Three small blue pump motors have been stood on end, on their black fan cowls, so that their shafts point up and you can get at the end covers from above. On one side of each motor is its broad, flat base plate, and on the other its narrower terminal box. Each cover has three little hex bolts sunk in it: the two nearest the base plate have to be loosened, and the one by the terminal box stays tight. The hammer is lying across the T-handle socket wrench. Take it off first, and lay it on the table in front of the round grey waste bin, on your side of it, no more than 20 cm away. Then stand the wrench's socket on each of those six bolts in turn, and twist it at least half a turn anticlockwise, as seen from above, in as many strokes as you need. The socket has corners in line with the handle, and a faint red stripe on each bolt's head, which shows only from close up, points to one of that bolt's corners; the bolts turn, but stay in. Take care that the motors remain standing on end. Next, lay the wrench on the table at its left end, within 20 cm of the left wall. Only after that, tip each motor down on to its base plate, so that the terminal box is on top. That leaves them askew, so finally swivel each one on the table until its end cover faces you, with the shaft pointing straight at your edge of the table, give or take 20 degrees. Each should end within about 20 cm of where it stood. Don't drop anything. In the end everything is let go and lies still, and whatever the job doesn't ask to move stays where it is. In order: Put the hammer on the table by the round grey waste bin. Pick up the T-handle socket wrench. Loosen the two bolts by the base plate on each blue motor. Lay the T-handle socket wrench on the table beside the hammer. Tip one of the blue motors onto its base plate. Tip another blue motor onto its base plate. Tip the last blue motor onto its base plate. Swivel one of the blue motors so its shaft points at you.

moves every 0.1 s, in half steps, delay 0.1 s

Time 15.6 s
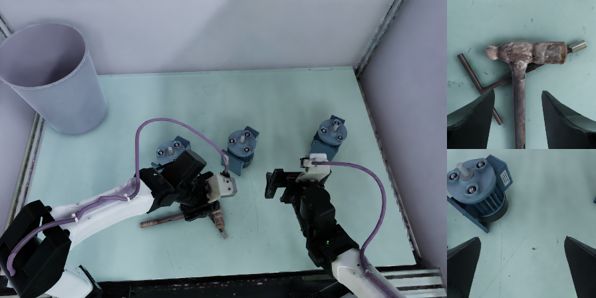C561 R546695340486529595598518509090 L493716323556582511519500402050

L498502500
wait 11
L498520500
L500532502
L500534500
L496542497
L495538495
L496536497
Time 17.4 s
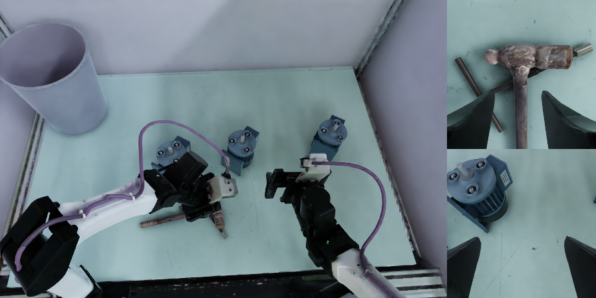C561 R546695340486529595598518509090 L494720323556582511519500402050

L495530495
L495526495
L495526495
L495528495
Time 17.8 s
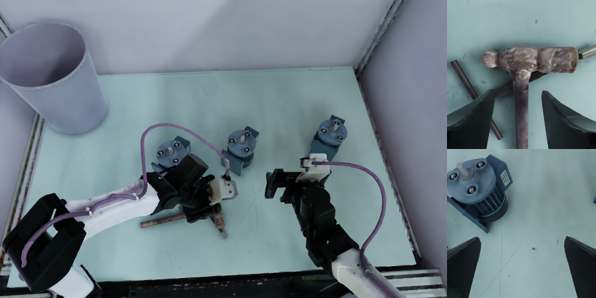C561 R546695340486529595598518509090 L494722324556582511519500402050

L493532493
L491528493
L491522493
L493514495
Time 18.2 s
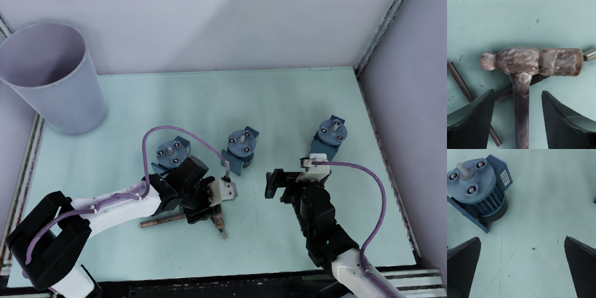C561 R546695340486529595598518509090 L494725324556582511519500402050

L493512495
L491512493
L491514491499500504460
L491512493499500504460
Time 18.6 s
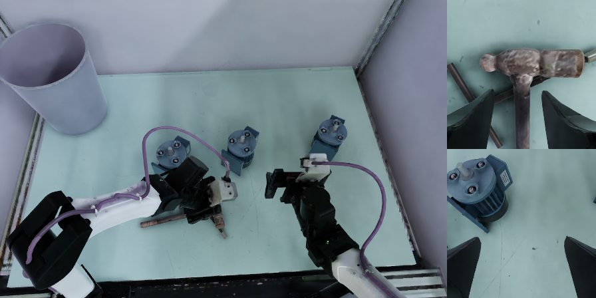C561 R546695340486529595598518509090 L494726323556582511519500402039

L495508495500500502462
L496504499500500502484
L494504499500500502484
L496504499500500502484
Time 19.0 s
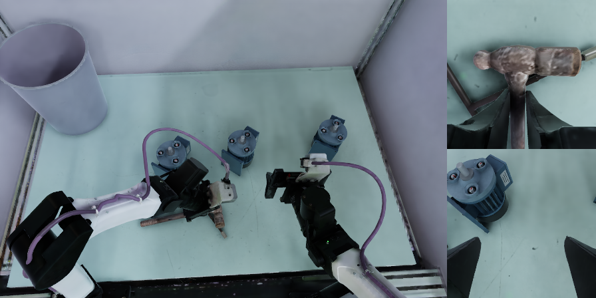C561 R546695340486529595598518509090 L494726323556582510519499402017

L496504499
L496504499
L496504499
L496504499
L496504499
L496504499
L496504499
L496504499
L492466501500498502490
L485428504500494502490
L468394510500488502490
L457362517500482498490
L451332536508472489490
L480342546515476480490
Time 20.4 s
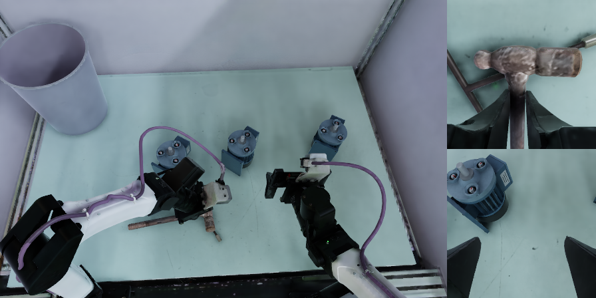C561 R546695340486529595598518509090 L484721320545589507525495403016

L477338551517470476490
L461344549515464476490
L435340550511456479490
L452358544513464478490
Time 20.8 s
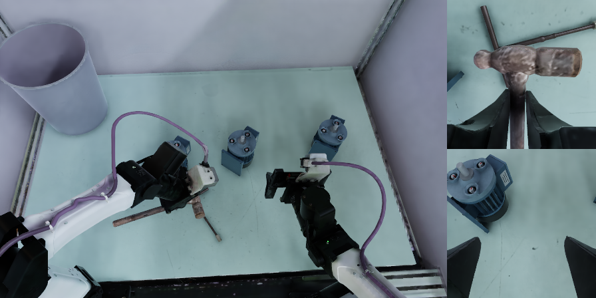C561 R546695340486529595598518509090 L475709325545588517540497408016

L449354548515462478490
L450356546517462478490
L440364543515456478490
L431366547517450478490
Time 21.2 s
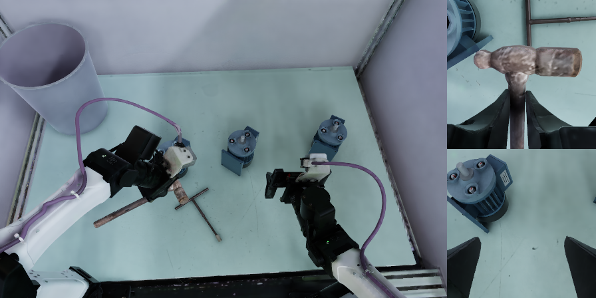C561 R546695340486529595598518509090 L463699330541588525557497418016

L455382538521460479490
L459400535521460481490
L459414535521456481490
L450426540521448481490
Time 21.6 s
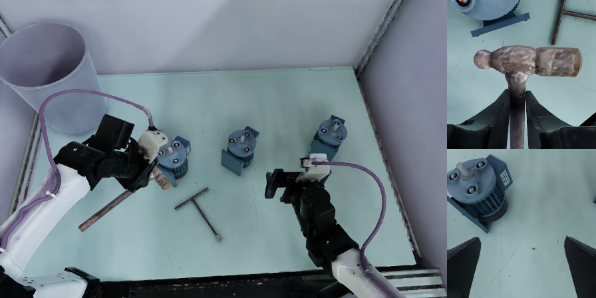C561 R546695340486529595598518509090 L454694333536587533572497430016

L440436543523442481490
L440448543524440483490
L442458543524440483490
L445460549526440483490
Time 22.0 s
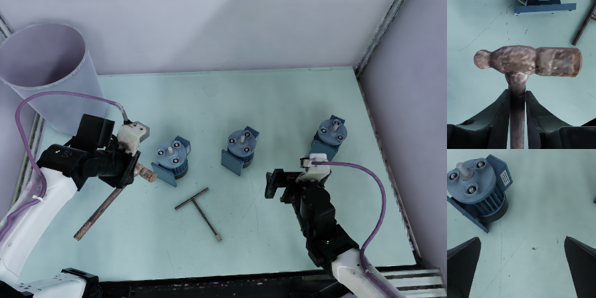C561 R546695340486529595598518509090 L442695335525588540588496453016

L444456557530440484490
L441452563534440484490
L441450565536438487490
L439450565536438489490
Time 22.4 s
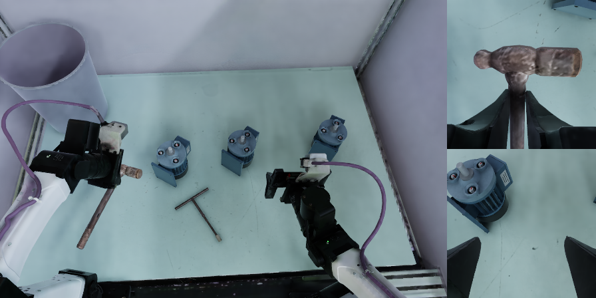C561 R546695340486529595598518509090 L431699337513589545598496479016

L439450567536438489490
L435452566536438491490
L433454568536438491490
L430458570535436493490
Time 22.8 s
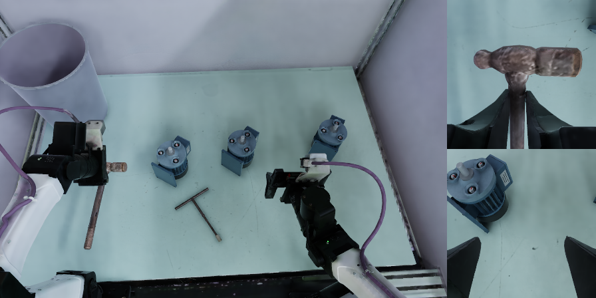C561 R546695340486529595598518509090 L421702339500588548600497506016

L428462571533436494490
L428466571533436496490
L426466571533436496490
L422464570533436498490
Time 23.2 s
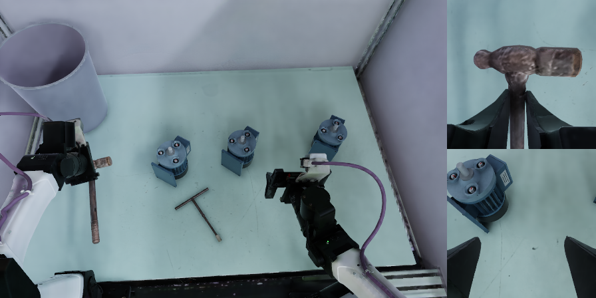C561 R546695340486529595598518509090 L412705342487588547594496533016

L418464572533434498490
L416462574534434500490
L413458575534434502490
L413450579538434503490
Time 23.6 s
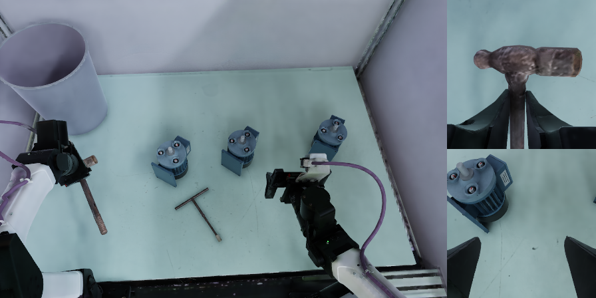C561 R546695340486529595598518509090 L402712343475589539582498558016

L408444585540434505490
L406438588539432507490
L401436592539432509490
L403440590539434511490
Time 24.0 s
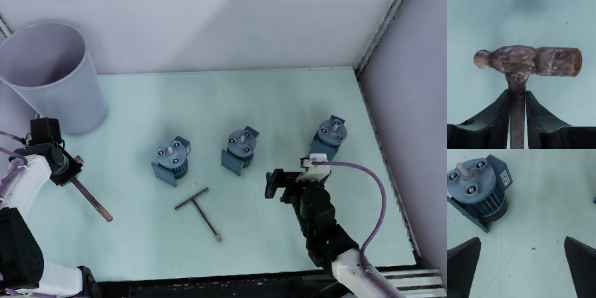C561 R546695340486529595598518509090 L392716346466589530563498578016

L404446584537436513490
L415456580535444513490
L425460579535454513490
L436456576534464515490
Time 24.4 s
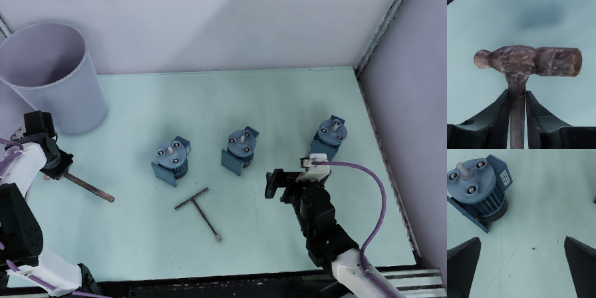C561 R546695340486529595598518509090 L384721350459589521543499590016

L446452576534472515490
L452444576534478517490
L453440579534482517490
L454438577534484517490
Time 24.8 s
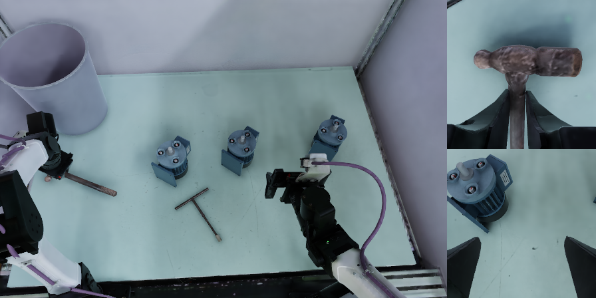C561 R546695340486529595598518509090 L382725352458589518537498593016

L456438575532486516490
L456440571532486516490
L456442571530486516490
L459444567530486514490
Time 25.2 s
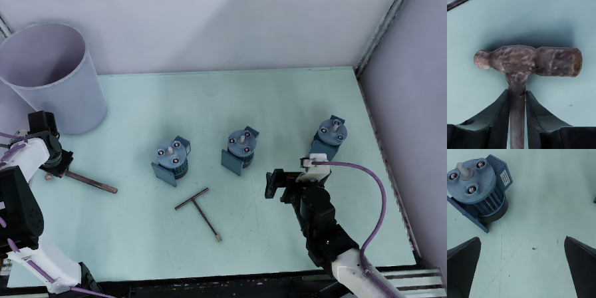C561 R546695340486529595598518509090 L381726354456588519535498594016

L461442564528488514490
L466442560529488512490
L468440556527490512490
L469440554527490512490
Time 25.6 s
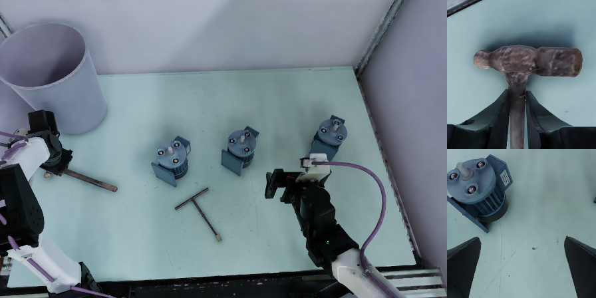C561 R546695340486529595598518509090 L380726355455587519534497594016

L469440554527490512490
L469442552525490511490
L472446545523492511490
L478460529517494508490
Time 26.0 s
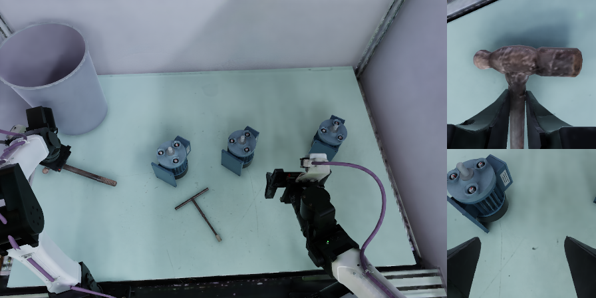C561 R546695340486529595598518509090 L378722360452584524532491594016

L489478511509496505490
L496488497
L501490496
L503492496
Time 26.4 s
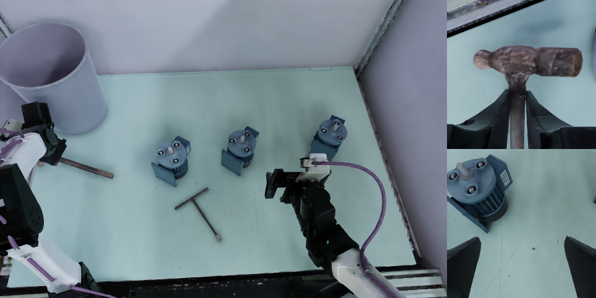C561 R546695340486529595598518509090 L376721362450582526530488595016

L503492496
L503498496
L503504496
L503510496
L503518496
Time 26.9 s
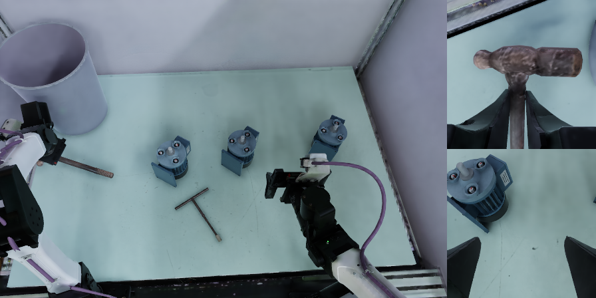C561 R546695340486529595598518509090 L376720362450582527530487595016

L503524496
L503528494
L505534493
L505538491
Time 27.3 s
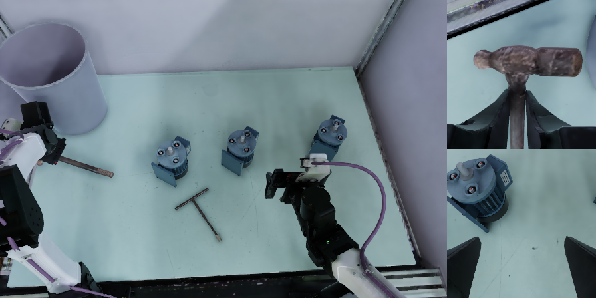C561 R546695340486529595598518509090 L376720363449582528530486594016

L505538493
L503540494
L503544494
L505546493
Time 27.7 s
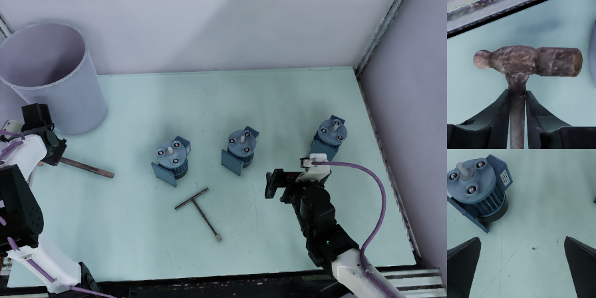C561 R546695340486529595598518509090 L376721363449581529530485594016

L505550491494502497490
L506556489492502497490
L505554491492502497490
L505558491492502497490
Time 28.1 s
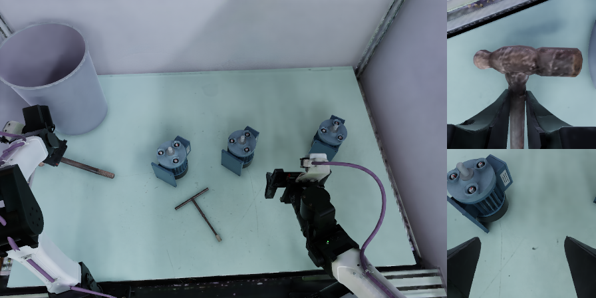C561 R546695340486529595598518509090 L376722363449581530530484594016

L505562491490502497490
L506564489490502497490
L506568487488502496490
L506568487490502497490
